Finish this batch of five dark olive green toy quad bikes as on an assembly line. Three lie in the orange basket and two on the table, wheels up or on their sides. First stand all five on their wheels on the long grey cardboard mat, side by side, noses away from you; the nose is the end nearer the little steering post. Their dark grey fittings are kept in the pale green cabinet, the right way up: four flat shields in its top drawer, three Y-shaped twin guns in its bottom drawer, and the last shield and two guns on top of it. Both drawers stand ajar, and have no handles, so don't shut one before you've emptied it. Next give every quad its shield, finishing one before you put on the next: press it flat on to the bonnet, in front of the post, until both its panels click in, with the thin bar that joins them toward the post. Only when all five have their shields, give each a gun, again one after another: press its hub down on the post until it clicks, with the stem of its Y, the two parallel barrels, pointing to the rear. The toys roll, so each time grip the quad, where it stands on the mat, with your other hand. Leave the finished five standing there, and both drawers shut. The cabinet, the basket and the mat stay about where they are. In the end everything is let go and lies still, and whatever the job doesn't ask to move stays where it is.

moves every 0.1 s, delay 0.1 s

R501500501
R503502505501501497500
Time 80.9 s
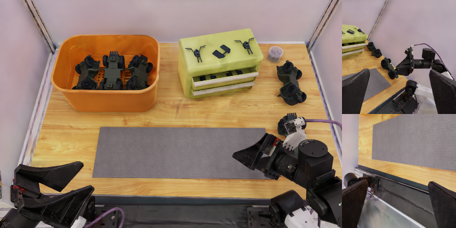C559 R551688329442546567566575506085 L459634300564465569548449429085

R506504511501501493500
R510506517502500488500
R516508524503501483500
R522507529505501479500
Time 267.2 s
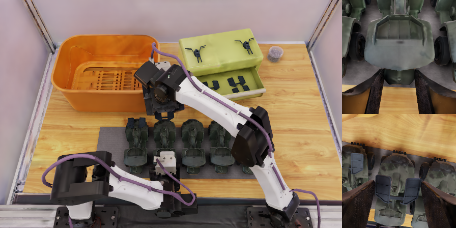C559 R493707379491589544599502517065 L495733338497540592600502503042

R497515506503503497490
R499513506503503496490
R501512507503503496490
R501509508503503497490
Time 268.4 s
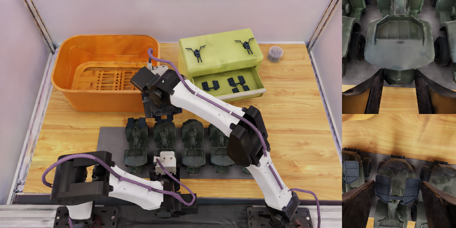C559 R493712380496589546599498514065 L495733338497540592600502503042

R498496500
hold
hold
hold
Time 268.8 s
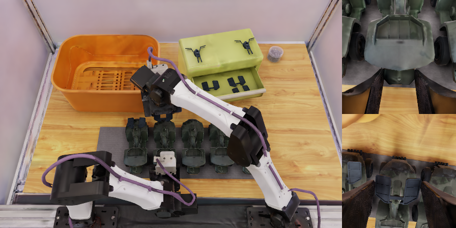C559 R492711381495588546599498514065 L495733338497540592600502503042

R501504498
R501507497499501500490
R501511496
R502514495498502500490
R502515495
R502512496
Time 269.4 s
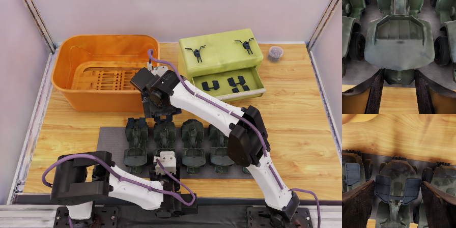C559 R493713380496589546599498513065 L495733338497540592600502503042

R501508497
R501507497
R501506497
R501505497
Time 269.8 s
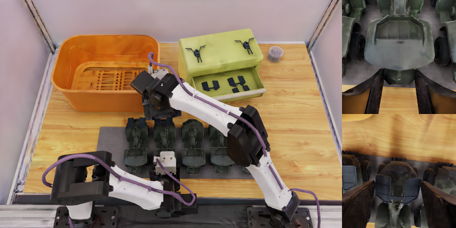C559 R492717380496589545599498512065 L495733338497540592600502503042

R502503496
R501498497
R501497497
R501497497
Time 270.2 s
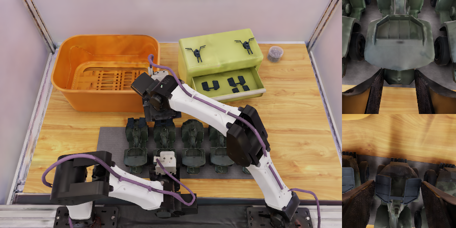C559 R493718380497589545599498512065 L495733338497540592600502503042

R501497497
R500496498
R499493499
R499491499
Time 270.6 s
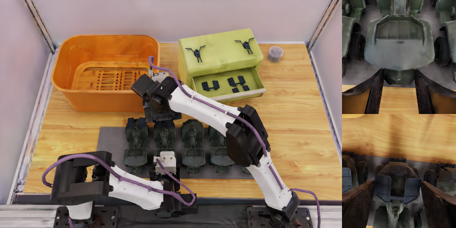C559 R493720380497589545599498512065 L495733338497540592600502503042

R500496499
R500502499
R500506498
R500508498
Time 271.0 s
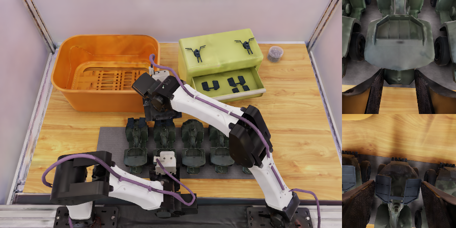C559 R493718380495589546599499512064 L495733338497540592600502503042

R500506499
R500505499
R501505499
R501505498
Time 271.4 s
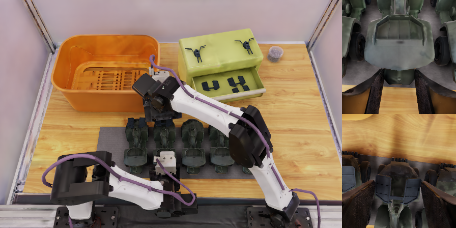C559 R493718380495589546599500512064 L495733338497540592600502503042

R501505498
R501504499
R500504499
R500504499
R500504499
R501503499
R501503499
R501503499
R501503499
R501503499
R501503499
R501503500
R501506500
R501509500
R501511500
R500513500
R499514499
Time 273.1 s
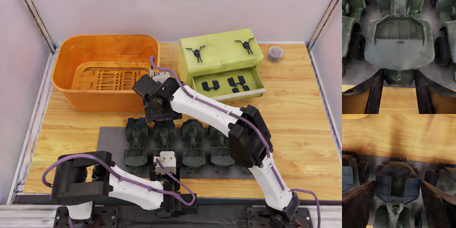C559 R493720380496589546599499512064 L495733338497540592600502503042

R499513500
R499512499
R499509499
R499507499
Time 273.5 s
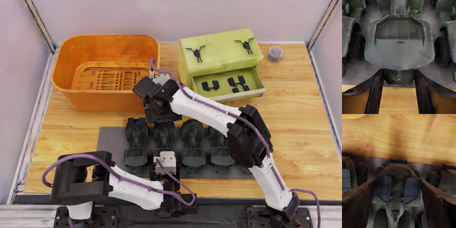C559 R493722380496589546599499512064 L495733338497540592600502503042

R499506499
R500506499
R499506499
R499506499
R500506499
R500506499
R500505499
R500505499
R500505499
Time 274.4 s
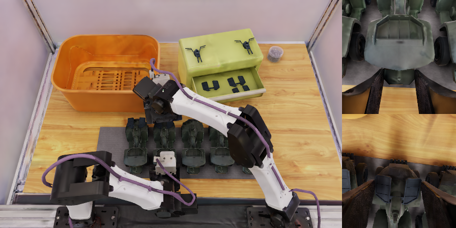C559 R493722380495588546599499512064 L495733338497540592600502503042

R500505499
R500502499
R500499499
R500500499499500500519
R500500499499500500519
R500500499499500500516
R500498501
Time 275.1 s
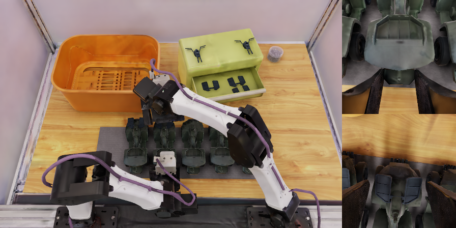C559 R493722379495589545599500512082 L495733338497540592600502503042

R500497502
R500496502
R500496502
R500495502
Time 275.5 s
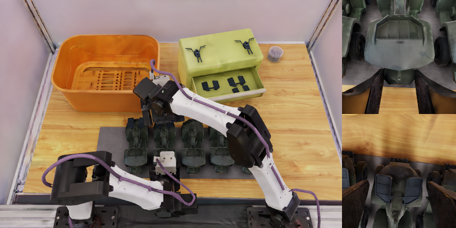C559 R493723379495589545599499512082 L495733338497540592600502503042

R500495502
R499482503
R499470503
R501460503
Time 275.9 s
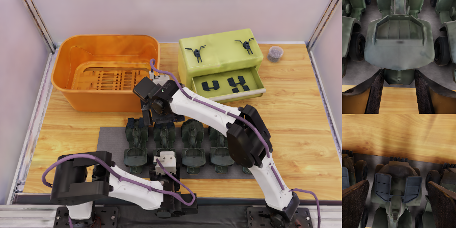C559 R492720379495589545599500512082 L495733338497540592600502503042

R506458501
R519463501499500497500
R529467502498500495500
R529478502498500494500
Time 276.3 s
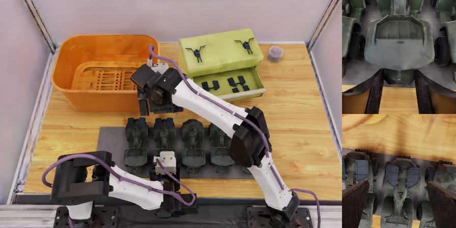C559 R492707380492588547599502512082 L495733338497540592600502503042

R536478506498499495500 L500500499500500500528
R541475510499498496500 L500500499500500500528
R545470512500497497500 L500499500500500500523
R548465513501497499500 L501498501
